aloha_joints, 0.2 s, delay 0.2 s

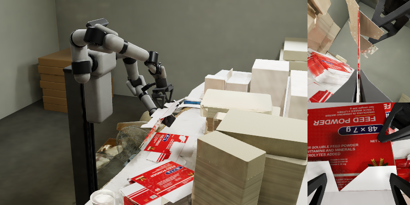R joints -102 40 -97 -100 -19 -28 -51, 400 -68 229, 19 1 -98, 8 100 2, 85. L joints 1 40 -43 -100 69 -20 -59, 387 -17 142, 30 -82 49, -86 -1 51, 3. Camera 926 -1647 841, -33 88 -34, 94 35 0
[0.011, 0.697, -0.745, -1.751, 1.203, -0.342, -1.031, 0.04, -1.779, 0.704, -1.696, -1.751, -0.333, -0.486, -0.891, 0.94]

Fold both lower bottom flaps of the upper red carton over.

[0.011, 0.696, -0.744, -1.753, 1.209, -0.342, -1.031, 0.00, -1.750, 0.779, -1.799, -1.919, -0.600, -0.223, -0.704, 0.96]
